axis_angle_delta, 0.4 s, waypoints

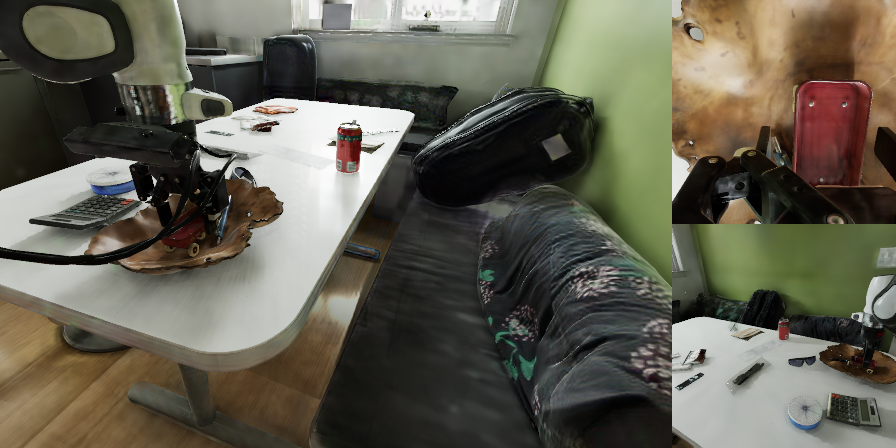R 460 -45 46, 0 -1 -100, -44 90 -1, 78. Camera 267 -510 327, 66 55 -51, 65 -76 4

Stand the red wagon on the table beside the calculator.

position: 0.0 0.3 -0.2; rotation: 0.85 -0.52 0.00 0.4; gripper: 3.8
